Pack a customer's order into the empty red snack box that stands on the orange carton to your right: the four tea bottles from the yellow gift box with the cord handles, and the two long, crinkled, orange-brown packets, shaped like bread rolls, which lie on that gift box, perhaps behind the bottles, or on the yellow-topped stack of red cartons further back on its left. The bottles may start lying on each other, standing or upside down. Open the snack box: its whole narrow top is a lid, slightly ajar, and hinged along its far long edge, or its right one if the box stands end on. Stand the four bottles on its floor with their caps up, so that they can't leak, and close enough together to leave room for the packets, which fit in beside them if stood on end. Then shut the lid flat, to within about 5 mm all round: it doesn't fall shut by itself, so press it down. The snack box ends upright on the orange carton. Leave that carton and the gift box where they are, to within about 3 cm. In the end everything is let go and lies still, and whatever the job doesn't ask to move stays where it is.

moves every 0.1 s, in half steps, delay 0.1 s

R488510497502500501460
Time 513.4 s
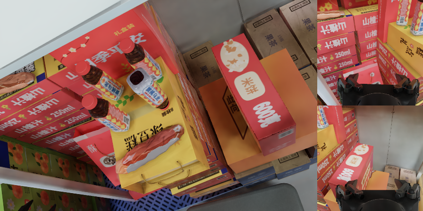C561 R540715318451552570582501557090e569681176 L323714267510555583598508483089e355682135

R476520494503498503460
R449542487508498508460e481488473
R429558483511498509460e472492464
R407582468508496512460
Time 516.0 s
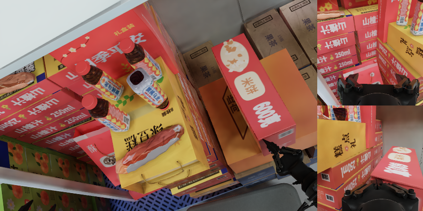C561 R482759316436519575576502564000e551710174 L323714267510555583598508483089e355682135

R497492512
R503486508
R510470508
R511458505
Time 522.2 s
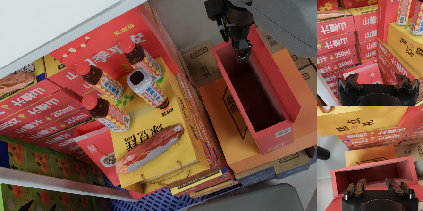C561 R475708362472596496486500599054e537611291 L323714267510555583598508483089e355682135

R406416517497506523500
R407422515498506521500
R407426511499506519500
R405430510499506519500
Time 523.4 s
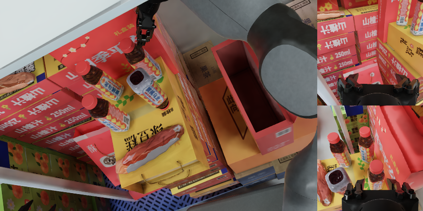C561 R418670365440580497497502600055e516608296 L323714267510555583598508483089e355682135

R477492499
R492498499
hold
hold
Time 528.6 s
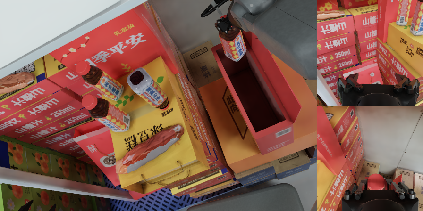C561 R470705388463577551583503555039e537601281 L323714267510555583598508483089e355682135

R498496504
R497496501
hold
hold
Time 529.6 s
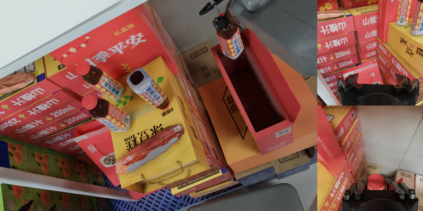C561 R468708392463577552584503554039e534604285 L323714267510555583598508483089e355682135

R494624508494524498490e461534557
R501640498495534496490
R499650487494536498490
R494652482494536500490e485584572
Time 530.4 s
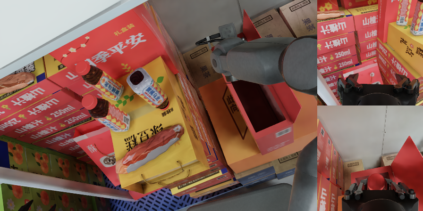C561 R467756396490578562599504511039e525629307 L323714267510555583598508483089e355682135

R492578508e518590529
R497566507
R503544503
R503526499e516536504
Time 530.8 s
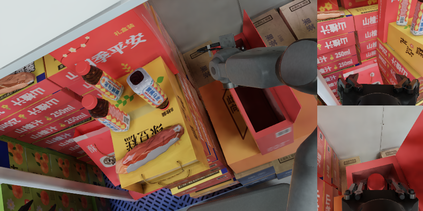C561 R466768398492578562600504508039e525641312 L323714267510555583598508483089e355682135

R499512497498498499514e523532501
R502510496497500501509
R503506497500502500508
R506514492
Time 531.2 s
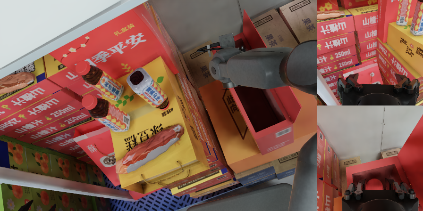C561 R465767400492577563600504508047e527645312 L323714267510555583598508483089e355682135

R505516487
R505516487
R504512491
R503508493
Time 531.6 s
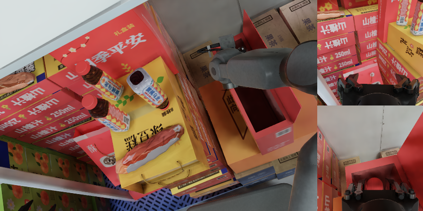C561 R466769399492578562600504508047e527645313 L323714267510555583598508483089e355682135

R504506495
hold
hold
hold
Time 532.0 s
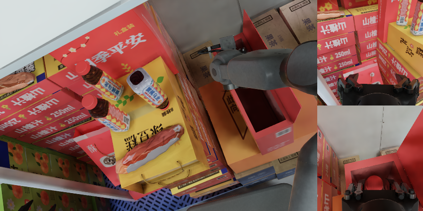C561 R466769398492578562600503509047e527645312 L323714267510555583598508483089e355682135

hold
R501488498
R501478498
R498448495
R496424494500498500500e543478479
R484398491503492503500e553472472
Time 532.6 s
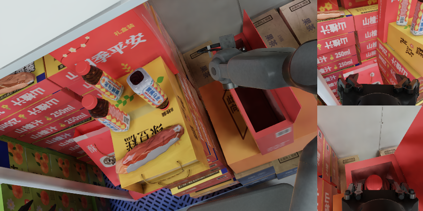C561 R467762396493579561600502509047e531641310 L323714267510555583598508483089e355682135

R473388487504490506500
R461378479505482504509
R446370478507474505509
R443366476508472506507e547464461
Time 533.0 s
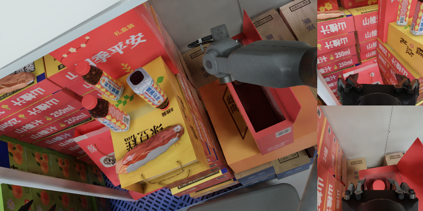C561 R460741391483578561597504522054e539634304 L323714267510555583598508483089e355682135

R444364474508472506500e544470462
R442366473508472508500
R442364473508472508500
R442364473508472506500
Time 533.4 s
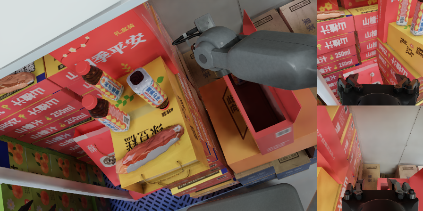C561 R449717384469575558591506541056e545627297 L323714267510555583598508483089e355682135

R442364473508470506500
R440366473508470506500
R442364473508472506500e493446465
R434372470509472504500e482438466
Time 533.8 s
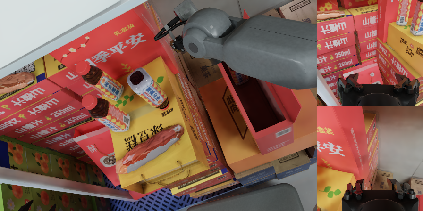C561 R438693377454572552580508560056e547619291 L323714267510555583598508483089e355682135

R430382471512472503500
R413408464509472504500
R400426458507474503500e448450489
R386452452507474503500e428444491
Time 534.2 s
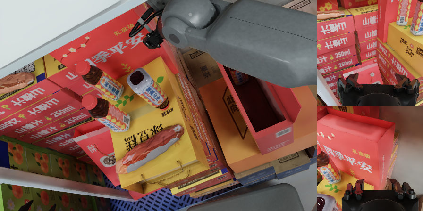C561 R422675369442567546566506575056e541611288 L323714267510555583598508483089e355682135

R379468452508476501500
R376490448506476500500
R368494447504476500500
R376502448504478500500e405468504
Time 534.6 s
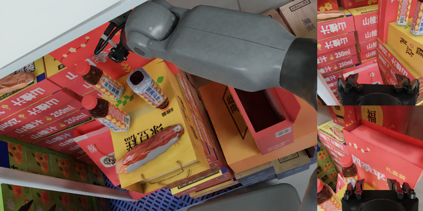C561 R399671360434565539553504584056e527604289 L323714267510555583598508483089e355682135

R380500450504480502500e408470496
R420502464504486500500
R443498476503490499500
R472500488
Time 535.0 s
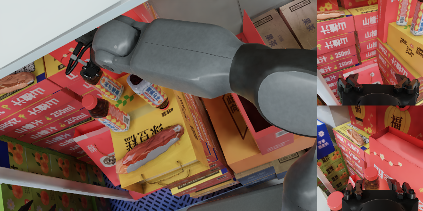C561 R382671353430563533544503590056e515601290 L323714267510555583598508483089e355682135

R487498495
R497500497
R497500497
R497498497
Re496494494
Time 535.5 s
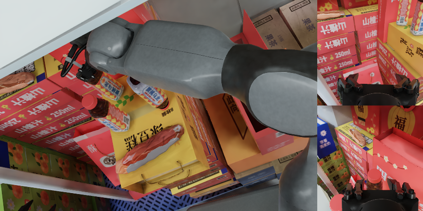C561 R380671352430564532543502590056e513601290 L323714267510555583598508483089e355682135

hold
hold
hold
hold
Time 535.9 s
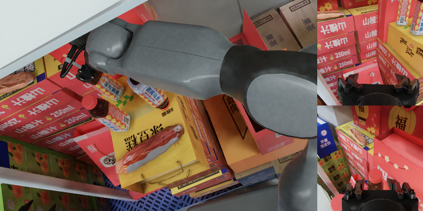C561 R380671352430564532543502590056e512601290 L323714267510555583598508483089e355682135

R491508505
R481518509501500503500
R470532514
R468542515
R471536512
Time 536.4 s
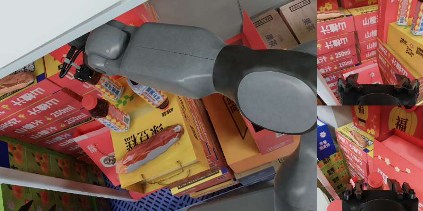C561 R375674355429562533543502590056e508602292 L323714267510555583598508483089e355682135

R479528509
R490516504500500500460
R497508501500500500460
R501506498501500498460
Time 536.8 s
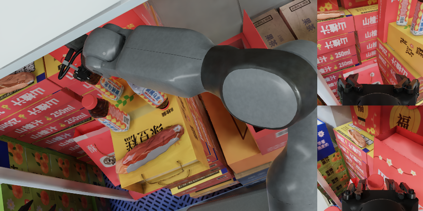C561 R372677356429562533543502590038e505604294 L323714267510555583598508483089e355682135

R501506498501500498463
R501506498500500500463
R503506499498500499463
R503506499
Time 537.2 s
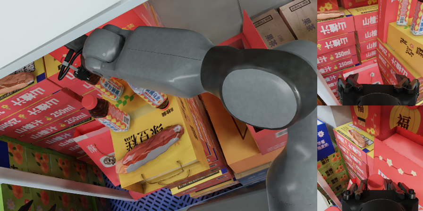C561 R372677356429562533543502590038e505604294 L323714267510555583598508483089e355682135

R502506501
R500504500
R501504498
R501504498
R501504498
R501504498
R501504498
R501498498
R501490498
R513476501500502500490
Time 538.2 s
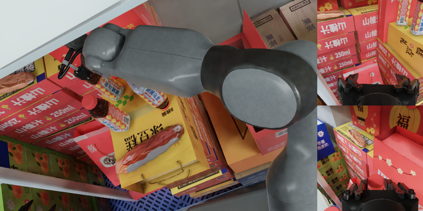C561 R373677356429563533544503590038e505604294 L323714267510555583598508483089e355682135

R520462504502504501490
R550454515501510503490
R574444525505518504490
R603442534507524505490
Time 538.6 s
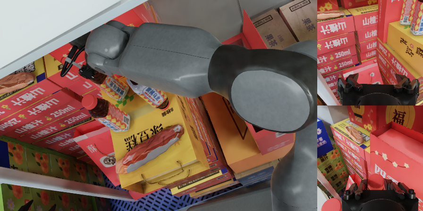C561 R382675357433565536550503587038e511602291 L323714267510555583598508483089e355682135

R614444533504526506490
R620450535504526506490
R619452537506526507490
R616464533506526507490e574488448
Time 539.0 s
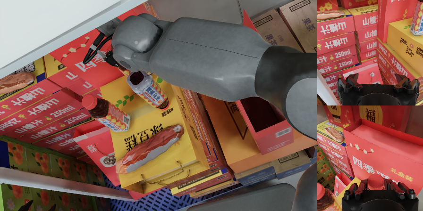C561 R406672363441565548564502576038e526599284 L323714267510555583598508483089e355682135

R614474533506526507490e569492449
R614492533505526504490
R611504531504524506490
R603522528504522506490
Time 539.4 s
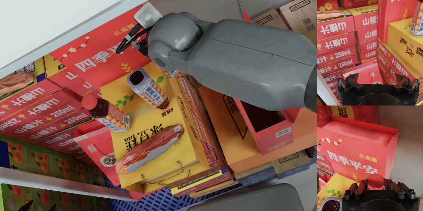C561 R429675368450564558577503564038e539600277 L323714267510555583598508483089e355682135

R601532529505522504490
R599544528505522504490
R597548528504522506490
R600552526504522506490
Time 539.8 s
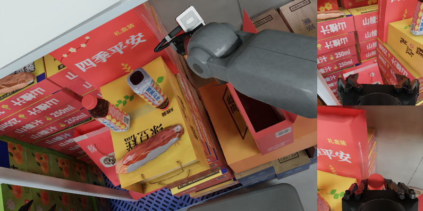C561 R449688373459564565586503552038e549605275 L323714267510555583598508483089e355682135

R599552528505522504490
R591550527503522503490
R582546526503520503490e548550500
R556526521505514504490e541544500
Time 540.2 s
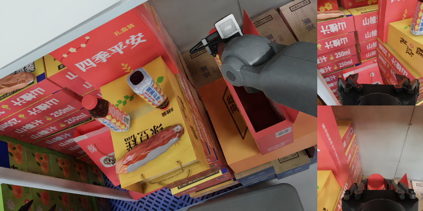C561 R468702377469564571592502539038e557612274 L323714267510555583598508483089e355682135

R534512517504508506490
R512492512505504504490
R504482512505502504490
R495476511505500504490
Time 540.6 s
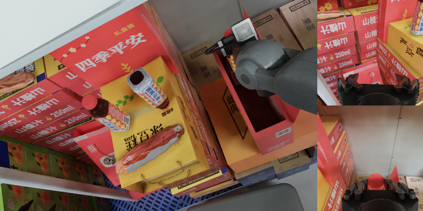C561 R473706378471564571593503535038e561617275 L323714267510555583598508483089e355682135

R495476513506500502490
R498474514506502502490
R496474514506502502490
R496478509
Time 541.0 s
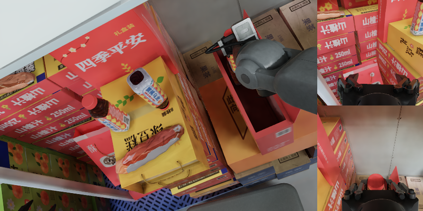C561 R473705379471563572594504535038e561617274 L323714267510555583598508483089e355682135

R498486506
R498492504
R498496504
hold
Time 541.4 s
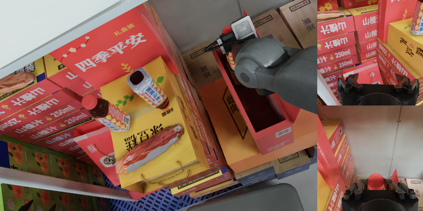C561 R472703379470562573594504535038e561617274 L323714267510555583598508483089e355682135

hold
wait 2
R500512500
R499524502496502498490
R499562502495502496490
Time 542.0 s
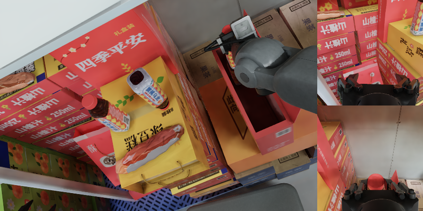C561 R472705380471562573594504534038e560617276 L323714267510555583598508483089e355682135

R498588504495502496490
R501620498495502496490
R502636496494500498490
R503644493494500498490e483562562
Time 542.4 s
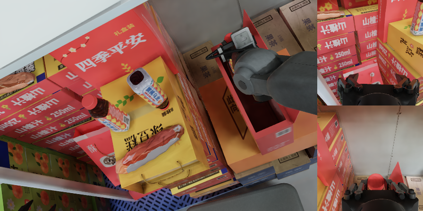C561 R471723382472562573594503533038e556622285 L323714267510555583598508483089e355682135

R506644492e483570562
R503642493
R501640492
R498622495
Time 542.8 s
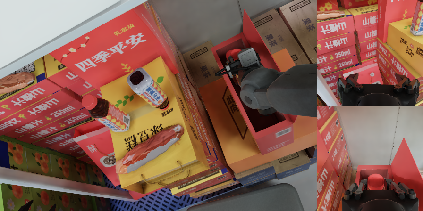C561 R472748382473563573595503533038e551633296 L323714267510555583598508483089e355682135

R496604498
R495576502e483550530
R497560501e492544520
R500538500
